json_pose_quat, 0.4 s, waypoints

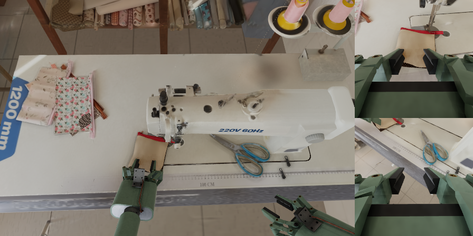R 623 -293 95, 53 37 -76, 57 -82 0, 38. L 771 43 27, 73 -12 -67, -16 -99 1, 38. Camera 586 -10 793, 40 -6 -92, -7 -100 4
{"right": {"position": [0.623, -0.293, 0.095], "rotation": [0.103, -0.896, -0.282, -0.328], "gripper": 0.038}, "left": {"position": [0.771, 0.043, 0.027], "rotation": [0.036, 0.911, -0.073, 0.403], "gripper": 0.038}}

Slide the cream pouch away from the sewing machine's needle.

{"right": {"position": [0.623, -0.292, 0.095], "rotation": [0.101, -0.896, -0.282, -0.328], "gripper": 0.040}, "left": {"position": [0.761, 0.055, 0.023], "rotation": [0.037, 0.912, -0.075, 0.402], "gripper": 0.040}}
